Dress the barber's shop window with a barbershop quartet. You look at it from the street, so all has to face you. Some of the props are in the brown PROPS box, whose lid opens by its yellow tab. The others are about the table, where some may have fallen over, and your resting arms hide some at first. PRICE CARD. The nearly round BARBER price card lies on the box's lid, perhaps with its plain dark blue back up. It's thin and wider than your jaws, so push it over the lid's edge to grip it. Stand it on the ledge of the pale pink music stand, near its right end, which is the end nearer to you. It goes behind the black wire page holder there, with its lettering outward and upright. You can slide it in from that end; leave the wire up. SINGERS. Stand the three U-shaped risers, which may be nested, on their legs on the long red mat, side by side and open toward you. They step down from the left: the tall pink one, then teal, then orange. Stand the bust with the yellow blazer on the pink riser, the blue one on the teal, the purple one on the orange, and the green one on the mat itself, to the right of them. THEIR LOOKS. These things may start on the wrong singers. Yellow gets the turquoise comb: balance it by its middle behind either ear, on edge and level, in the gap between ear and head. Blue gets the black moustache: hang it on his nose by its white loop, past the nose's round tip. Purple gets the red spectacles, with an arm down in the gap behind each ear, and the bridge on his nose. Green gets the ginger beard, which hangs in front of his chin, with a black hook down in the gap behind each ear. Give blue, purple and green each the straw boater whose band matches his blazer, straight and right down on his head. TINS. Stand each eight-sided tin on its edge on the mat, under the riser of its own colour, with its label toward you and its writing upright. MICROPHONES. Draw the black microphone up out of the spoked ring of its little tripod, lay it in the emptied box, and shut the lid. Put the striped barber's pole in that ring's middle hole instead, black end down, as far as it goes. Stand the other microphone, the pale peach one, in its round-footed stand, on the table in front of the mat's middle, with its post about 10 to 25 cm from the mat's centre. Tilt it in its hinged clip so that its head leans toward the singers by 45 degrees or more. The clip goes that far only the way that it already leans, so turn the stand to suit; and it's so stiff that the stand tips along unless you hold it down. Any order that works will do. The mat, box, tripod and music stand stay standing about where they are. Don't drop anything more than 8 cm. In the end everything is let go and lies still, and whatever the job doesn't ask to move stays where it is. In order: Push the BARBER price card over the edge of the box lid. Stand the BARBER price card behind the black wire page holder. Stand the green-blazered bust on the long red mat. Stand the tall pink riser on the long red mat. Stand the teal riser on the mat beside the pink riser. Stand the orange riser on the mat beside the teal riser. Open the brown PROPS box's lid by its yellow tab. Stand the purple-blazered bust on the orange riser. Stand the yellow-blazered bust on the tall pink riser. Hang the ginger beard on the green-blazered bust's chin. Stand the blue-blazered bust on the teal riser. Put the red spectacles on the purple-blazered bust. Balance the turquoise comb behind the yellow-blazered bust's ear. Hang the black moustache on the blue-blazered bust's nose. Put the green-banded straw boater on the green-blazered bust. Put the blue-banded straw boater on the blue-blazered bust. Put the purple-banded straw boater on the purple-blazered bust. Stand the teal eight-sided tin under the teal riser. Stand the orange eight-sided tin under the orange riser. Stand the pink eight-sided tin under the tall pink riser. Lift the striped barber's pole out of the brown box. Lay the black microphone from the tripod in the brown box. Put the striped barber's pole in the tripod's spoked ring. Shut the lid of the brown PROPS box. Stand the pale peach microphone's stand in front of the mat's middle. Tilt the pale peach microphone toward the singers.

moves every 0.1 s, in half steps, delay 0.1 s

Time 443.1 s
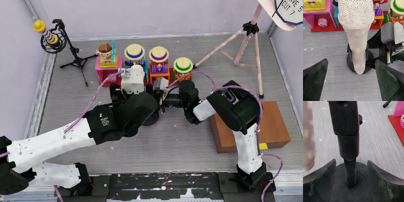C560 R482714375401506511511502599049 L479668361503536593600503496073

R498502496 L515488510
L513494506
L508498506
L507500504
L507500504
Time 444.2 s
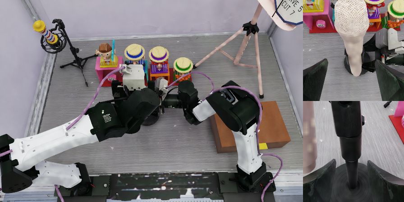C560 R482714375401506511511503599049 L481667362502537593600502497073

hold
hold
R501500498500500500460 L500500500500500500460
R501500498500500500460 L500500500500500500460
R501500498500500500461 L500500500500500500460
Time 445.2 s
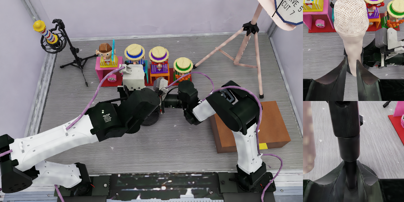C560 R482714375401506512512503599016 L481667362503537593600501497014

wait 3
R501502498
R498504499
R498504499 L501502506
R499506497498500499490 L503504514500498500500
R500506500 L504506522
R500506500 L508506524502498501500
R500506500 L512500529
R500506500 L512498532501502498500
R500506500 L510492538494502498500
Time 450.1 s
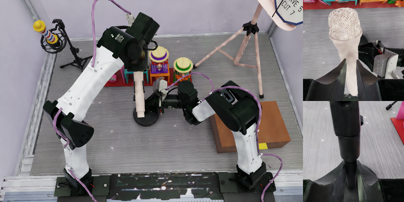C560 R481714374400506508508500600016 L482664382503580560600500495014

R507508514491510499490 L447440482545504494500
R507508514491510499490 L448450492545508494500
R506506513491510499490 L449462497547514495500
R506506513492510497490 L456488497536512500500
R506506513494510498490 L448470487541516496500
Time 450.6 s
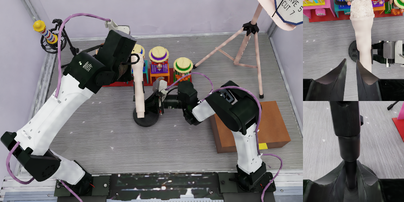C560 R481714374400506508508501600016 L471657374509566575599497490014

R507506512494508498490 L451454487550520490500
R506504509497506498490 L463472490541518493500
R504504508497506498490 L456478483543522493500
R504504508497506498490 L461478483547526491500
R504504508 L471496490537522496500
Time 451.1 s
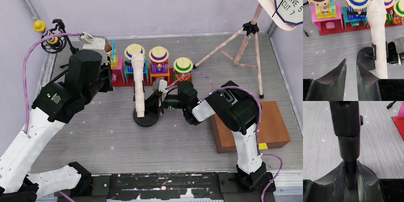C560 R481714374401506509509502600016 L459653369517548586598495483014

R504504508 L468494483541524496500
R504504508 L477486484545528494500
R506504506 L483504489536526497500
R504504505 L481504485534526499500
R504504505 L494488487537530498500
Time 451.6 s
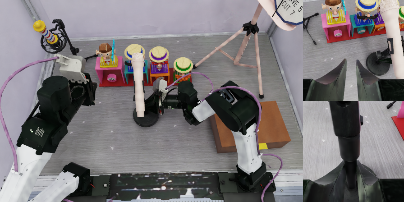C560 R481714374401506509509502600016 L446655364523530593597495477014

R504504505 L496500488535528502500
R503504507 L501500491527524503500
R503504507 L513494492525526502500
R504504505 L512492493522524503500
R503504507 L504500493522520503500
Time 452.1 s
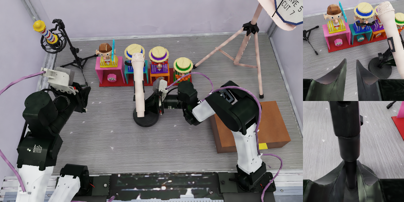C560 R481714374401506509509502600016 L442655361531517594595496470014

R503504507 L502500494521518504500
R503504507 L509500497518518505500
R504504508 L509500497517518504500
R504504508 L508502496517518504500
R504504508 L502504494517516504500
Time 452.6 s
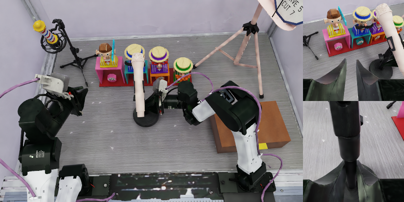C560 R481714374401506509509502600016 L440655359534510593594497466014

R504504505 L507504497514514504500
R504504505 L516502498511516505500
R504504505 L517502499508514506500
R504504505 L513504502508510506500
R504504505 L509506504508508506500
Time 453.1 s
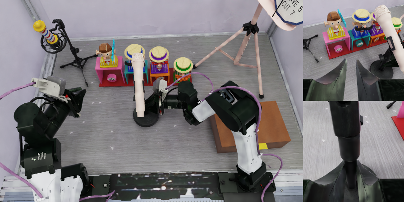C560 R481714374401506509509502600016 L439655358537507593593497463014

R503504507 L508506503508508506500
R503504507 L508504503507506504500
R503504507 L506500502505504503500
R503504507 L502496501
R504504508
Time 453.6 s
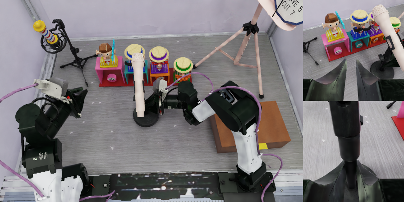C560 R481714374401506509509502600016 L440655359539505592592500461014

R504504508
R504504508
R504504505
R504504505
R505502503498502499535 L500502500497500501540
R506500502500500500535 L500502500497500501540
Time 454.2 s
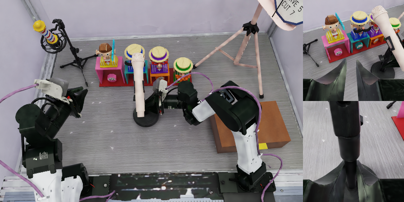C560 R481714374401506509509502600017 L440655359540504592592501460023

R527498499500500500532 L500502500498500499535
R542472502508498506500 L500502500498500499508
R563448503515500510500 L500502500498500499505
R573422503520500513500
R552400501527496518500
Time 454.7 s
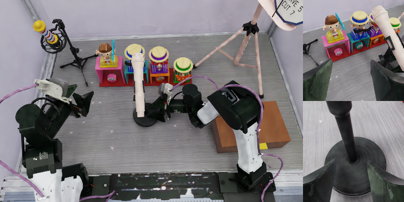C560 R493724372403517515517514597049 L440655359540504592592501460059

R545380497531498518500
R546378492530502516500
R544390488527504513500
R544382491525512512500
R544382496524520511500
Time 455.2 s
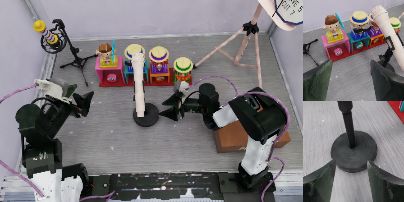C560 R504712370403514522523510597049 L440655359540504592592501460059

R542392495521522509500
R544384498522528507500
R546386500519534508500
R540402501516532506500
R544402498514534507500
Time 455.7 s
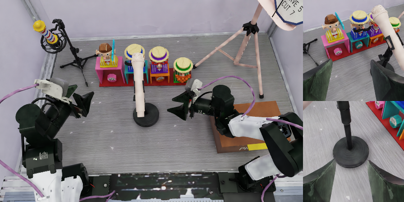C560 R512699367408512537537505593049 L440655359540504592592501460059

R548406501511538505500
R543418497508534506500
R546408492508536506500
R547408491508536506500
R543414493506532506500
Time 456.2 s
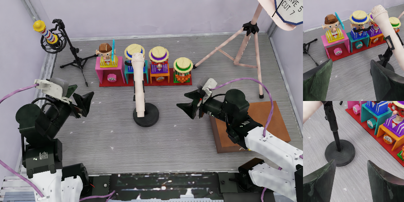C560 R523688364420514558559502581049 L440655359540504592592501460059

R545396494510536507500
R548382496512538508500
R541382496513534509500
R544378496517534511500
R541390496514532512500
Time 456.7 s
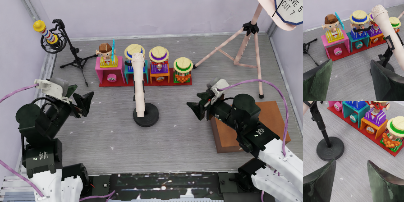C560 R531680361433517572573500568049 L440656359540505592592501460059

R537394496514528512500
R534394496515524513500
R524400500517518514500
R519402501519514515500
R513402499519512518500
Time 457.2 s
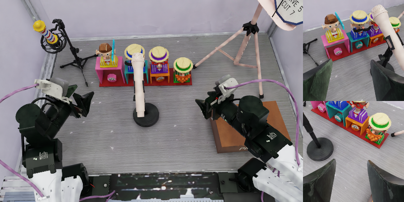C560 R538674360446521582583497556049 L440656359540505592592501460059

R509398497521510519500
R508394496523510520500
R508392498524508521500
R508392498524508521500
R507396500523508523500
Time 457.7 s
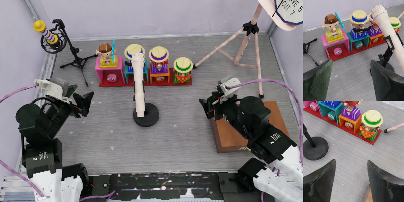C560 R540672359451522585586496551049 L440656359540505592592501460059

R503398499523504523500
R497402501523502523500
R496404499523500523500
R493404500523500523500
R493404500523498523500
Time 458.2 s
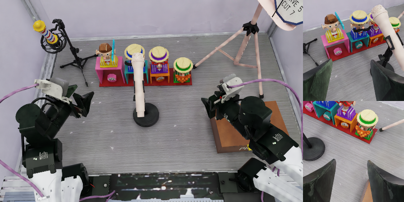C560 R542671359454522586588495548049 L440656359540505592592501460059

R493410500522498522500
R493434503518498517500
R492462504513498513500
R492480504507498507500
R493490503505498503500
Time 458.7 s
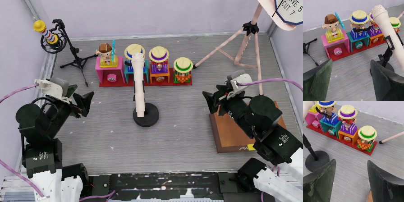C560 R542660359453510588588499547049 L440656359540505592592501460059

R497500501
R497506501
R498508499
R500510500
R500512500
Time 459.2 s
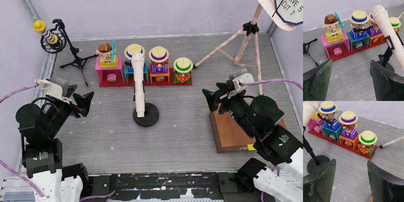C560 R541658359453507588588499547049 L440656359540505592592501460059

R500512500
R500512500
R500512500
R500512500
R500510500
R500508500
R500506500
R500504500
R500504500
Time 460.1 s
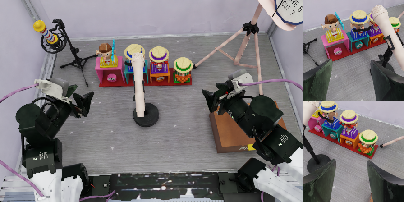C560 R541659359452508588588499548049 L440656359540505592592501460059

hold
hold
hold
hold
hold
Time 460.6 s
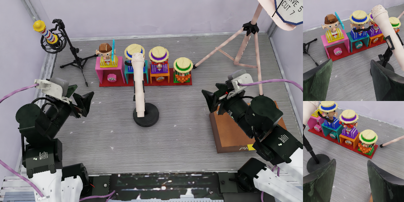C560 R541659359452508588588499548049 L440656359540505592592501460059

hold
hold
hold
hold
hold
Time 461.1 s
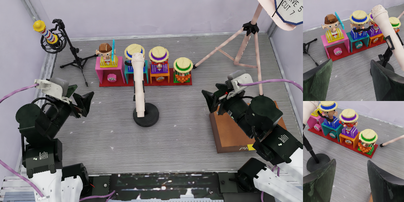C560 R541659359452509588588499548049 L440656359540505592592501460059

hold
hold
hold
hold
hold
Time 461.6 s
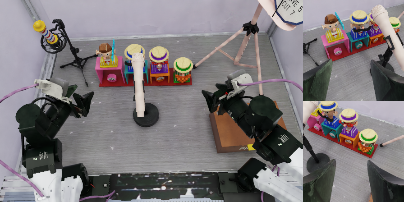C560 R541660359452509588588499548049 L440656359540505592592501460059

done
